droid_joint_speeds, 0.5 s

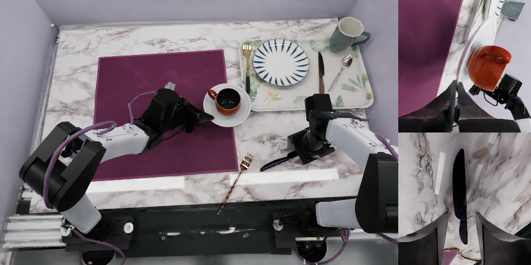R joints -3 86 40 -40 9 66, 216 -306 18, 5 -16 -99, -94 -35 1, 45. L joints -37 104 46 26 14 -82, 324 -24 84, 52 -68 -52, 32 -41 86, 5. Camera -22 3 839, 36 0 -93, -2 -100 -1

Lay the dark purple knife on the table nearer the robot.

[0.00, 0.03, -0.03, 0.07, 0.00, 0.00, 0.49, 0.00, 0.00, 0.00, 0.00, 0.00, 0.00, 1.00]
